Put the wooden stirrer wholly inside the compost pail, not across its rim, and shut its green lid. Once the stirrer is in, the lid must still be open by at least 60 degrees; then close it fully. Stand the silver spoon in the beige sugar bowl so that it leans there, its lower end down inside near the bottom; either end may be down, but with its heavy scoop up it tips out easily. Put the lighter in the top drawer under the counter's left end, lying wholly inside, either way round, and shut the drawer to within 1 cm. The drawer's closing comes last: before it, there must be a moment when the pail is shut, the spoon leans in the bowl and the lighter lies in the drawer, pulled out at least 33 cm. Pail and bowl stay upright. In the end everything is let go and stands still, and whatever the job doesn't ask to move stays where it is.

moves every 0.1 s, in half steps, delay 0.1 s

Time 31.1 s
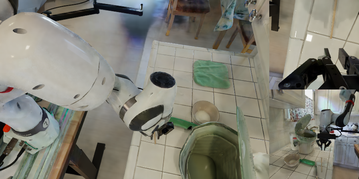C556 R515689317501600494600499503024e439539295

R518582523521504503500
R521562519512500500500e545556468
R521552517508500499500e540544483
R520542513
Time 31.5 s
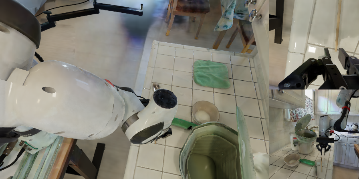C556 R515699319499600502600501501024e445547289

R518538509
R515530508
R515528506
R513528506
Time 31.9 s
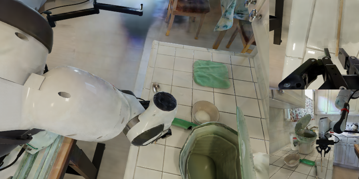C556 R515702319499600502600501502024e448549289

R513530506
R512534508
R512532508
R514526508
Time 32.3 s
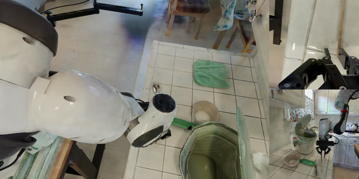C556 R515704319499600502600501502024e449550289

R515520508
R515516508
R515516508
R513516506
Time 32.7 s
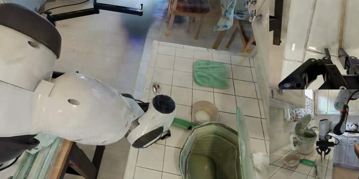C556 R515705319499600502600501502024e450551288

R511514506
R507512505
R505506503
R500500500
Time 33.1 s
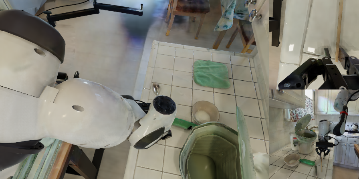C556 R517706320500600503600500501024e450552288

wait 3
R502502500
R508504501
R508504501500500500476
R504504501500500500476
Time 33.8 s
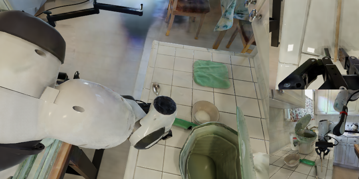C556 R518706320501600503600499501016e451553287

R500500500500500502479
R498500500500500502490
hold
hold
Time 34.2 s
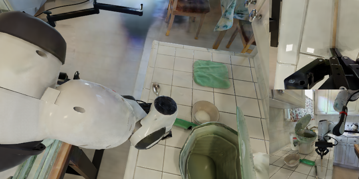C556 R518706320501600503600499501004e451553287

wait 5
R496490501
R496482501
R494468503
R494454501
R492424499
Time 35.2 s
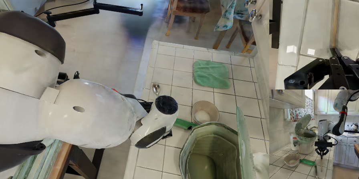C556 R518705322500600505600500500004e449552287

R487398494496496501497
R482412489494496499497
R475438484492496499497e453438536
R469466483490496502497
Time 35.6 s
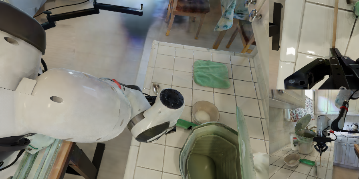C556 R521694323501600506600499499004e445548287

R471482487492496501497
R478486490494496501497
R482486489494496501497
R486486490494496501497
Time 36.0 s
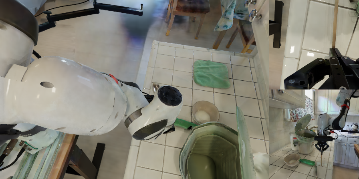C556 R518694322500600505600500500004e443545290

R490488490
R495492493
R497496496
hold
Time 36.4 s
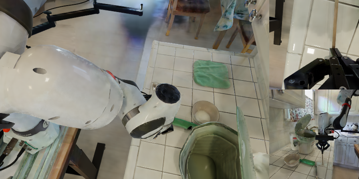C556 R517692321500600502600500502004e442543292

R501502504
R503504504
R503504506
R503504506
R503504506
R503504504
R503504504
R503504504
R512484508493500497497
R522464510485498494497
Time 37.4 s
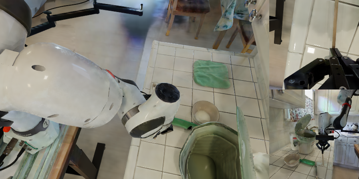C556 R517691322500600502600500502004e442541294

R537430516468496489497
R549400516453496484497
R557376515442494479497
R559362512437494478497
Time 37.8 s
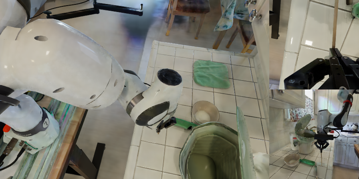C556 R522683326503599489600497506004e441538301

R559356502437494476497
R559356492439492474497
R557360478441492474497
R558364470443490473497
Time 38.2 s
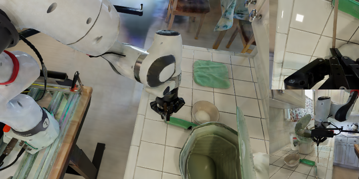C556 R530664328514591461599491514004e436531316

R555364454443490475497
R555364444445488475497
R552360436447488475497
R547358431447486475497
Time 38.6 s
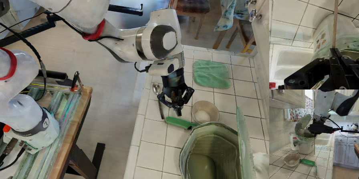C556 R537646322525575439596487524004e430528324

R541356430445486477497
R537352429445486477497
R532358428446486479497
R532364426446486479497
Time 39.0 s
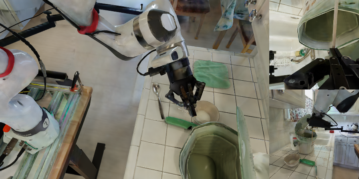C556 R543626312536554424593486534004e425526327

R533396419444486481497
R534426413444486483497
R523462435461490488497
R530500438468490489497
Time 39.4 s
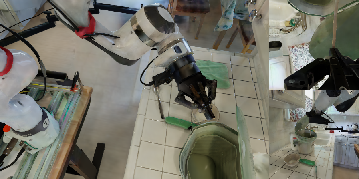C556 R547612300543529415590490542004e424526328

R538524437470488491497
R539530445474488492497
R540560451485486496497e561526465
R542574462494484501497e557526468
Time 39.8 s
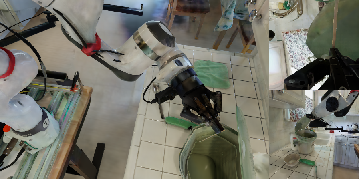C556 R551616291548516414588495548004e430528323

R538566475498484502497
R540574485505482505497
R545582488510478509497
R543574491511480506497
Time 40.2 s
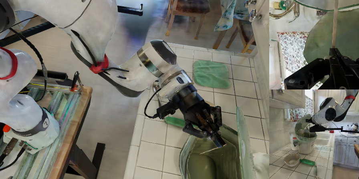C556 R554625287552517416585498552004e436531319

R545582488514480508497
R546590486516480509497
R542582487516480509497
R544586482518480511497
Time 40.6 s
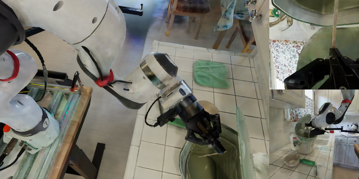C556 R559637285557525422580501559004e441534314

R547592480522480512497
R544580482522482512497
R547582478525480516497
R547580478527480518497
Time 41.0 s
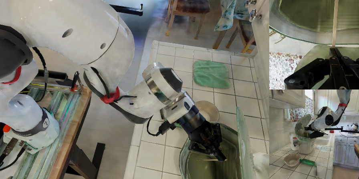C556 R562646283560535428577499564004e444537310

R545574478527480518497
R536556484520484513497
R531552489516486511497
R524548496512488508497
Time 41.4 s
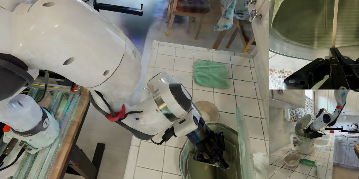C556 R566654279561546435574497568004e446540304

R522546500512488508497
R518540499509490507497
R514536498507490505497
R512534498505490503497
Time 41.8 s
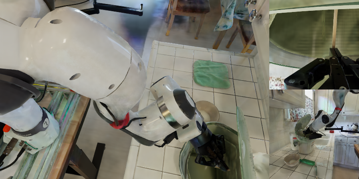C556 R568659279561550438573497569004e448543302

R510534498505492503497
R508534499504492501497
R508532499504492501497
R508526499504494501497
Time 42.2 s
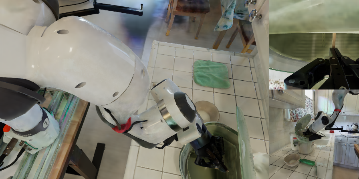C556 R568662280561550439572498570004e450544301

R508520499504494499519
R508514499504494499519
R508510499502494500517
R506510499502494500507
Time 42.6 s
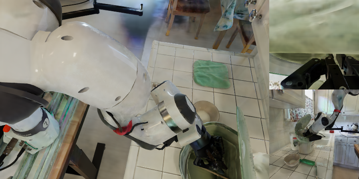C556 R568663279561551439572498570023e450545300

R506510499502494500500
R506510499
R504508501
R502504502
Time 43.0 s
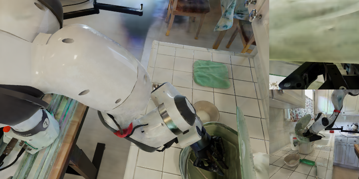C556 R569664279562551441570498571023e451546300

hold
hold
hold
hold
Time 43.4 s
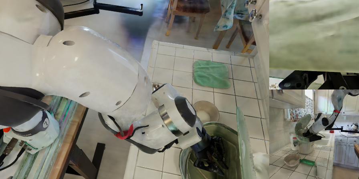C556 R569664279563551442570497572023e450545300

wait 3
R493480507
R486462515
R477430530497502496500
R465404546493504495500
R459384570480508491494
R454376585467512485494
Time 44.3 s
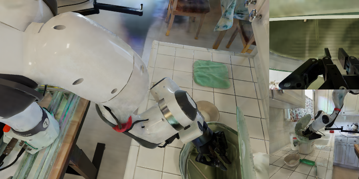C556 R570656285564549441570494572021e448542304

R452368587456514481485
R449366584454514479489
R449362570460512478486
R451358555466512479495
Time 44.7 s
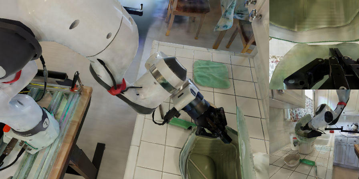C556 R568637300566529431572500569004e443536315

R455354544473508482500
R456352540477506484500
R458350540479504485500
R456350542479504485500
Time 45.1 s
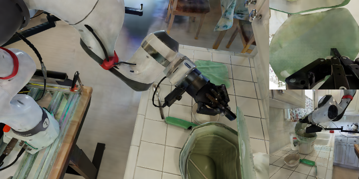C556 R567617309568516429572497569000e435531323

R458392527482506491500
R461434511485506496500
R463474496488508502500
R467496485491508506500
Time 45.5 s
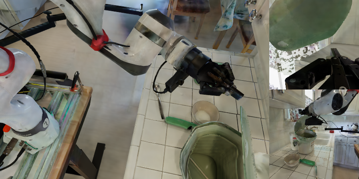C556 R565603314570508429571496570000e428527327

R471502485491508506500
R473500486491508506500
R478498492493506505500
R483496497496504503500
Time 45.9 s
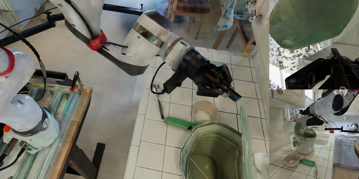C556 R563604312567508427574499568000e428527327

R490494500
R496494501
hold
hold
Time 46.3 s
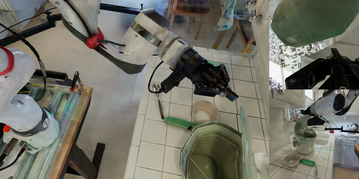C556 R561603313567507426574500567000e427527328

R502502498
R502504498
R502504500
R502504500
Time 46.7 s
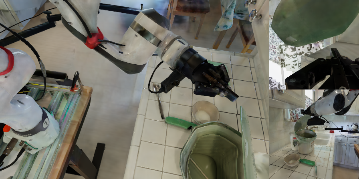C556 R561603312567507426574500567000e427527328

R502502502
R502502502
R502502502
R504502501
R526504483
R549506467500502500500
R565508450
R579510442
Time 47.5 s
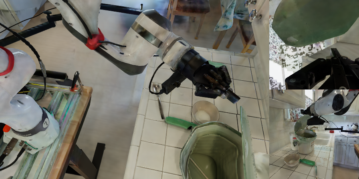C556 R564602308566507425575500566000e429528326

R568512456
R551514475
R528526499
R510534512
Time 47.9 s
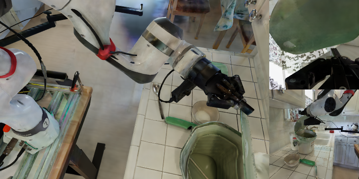C556 R569605303565508424576500565000e433529323

R495538517
R483540519
R467548520
R455554522502496498500
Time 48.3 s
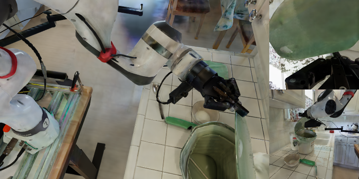C556 R566610304565509425576501566000e434530323

R445566522504496499500
R441570522506498501500
R456548516
R453548508504500499500
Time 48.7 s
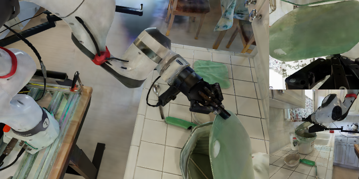C556 R558621307566513426575501567000e434530323

R450552502504500501500
R459540499
R457548495506500501500
R456556491506500501500
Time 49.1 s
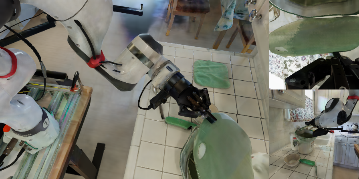C556 R553628307566516426574502567000e434530323

R466544492506500499500
R465556486506500501500
R466566479509500503500
R477554484506500501500
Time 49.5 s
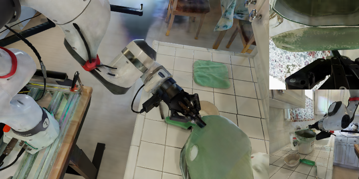C556 R546636305564520426575502566000e435530323

R481564481509498503500
R484566480508496501500
R489562482508496501500
R493562483508496501500
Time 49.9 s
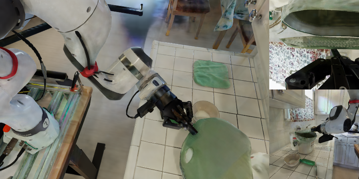C556 R543643302564523426575502566000e437531321

R498556488506496501500
R503550491506496501500
R503544493506496501500
R507538495
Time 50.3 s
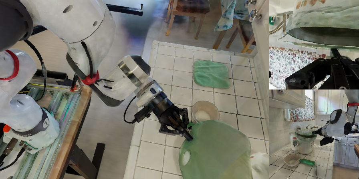C556 R541650300563526427575502566000e440533319

R510534498
R512532500
R514530500
R514528500504498497500
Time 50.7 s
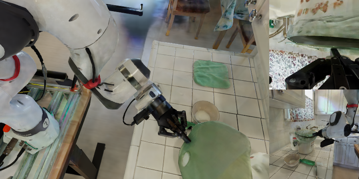C556 R540654300563527428575502566000e442534318

R516526499
R518518501e523518478
R518514501e519516481
R518510501
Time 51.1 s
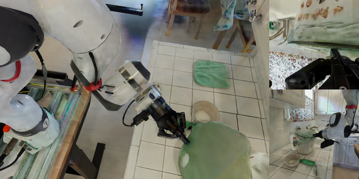C556 R540656300563528428575502566000e443535317

R516508501
R517506503
R517504503
R513506504
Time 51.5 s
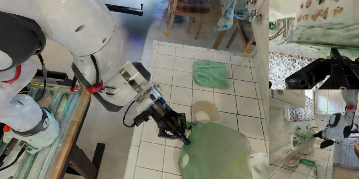C556 R542656300564527428575501567000e444536316

R509506503
R506506501
R504506501
R502506500
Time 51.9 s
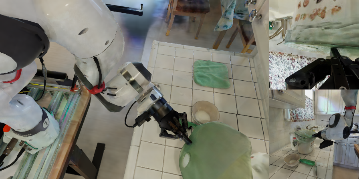C556 R543656300564526428574500567000e445537315

R500506500
R498506500
R498506500
R498506500
R498506500
R498506500
R498506500
R486488513
R476468526
R457454544509502507514
R438436555515504508508
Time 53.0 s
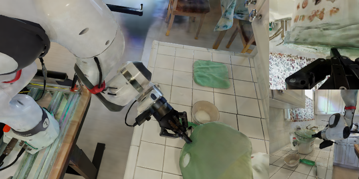C556 R541657304563532429575498566008e441534317

R426416555515504508505
R416410553520504509507
R407414548522506512511
R415424535518506509508
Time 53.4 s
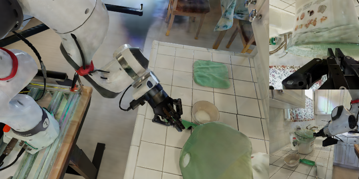C556 R533652315558549435577492563019e429528325

R417432536518506511509
R416446543522508512509
R430456532518506511506
R440468543518508511505
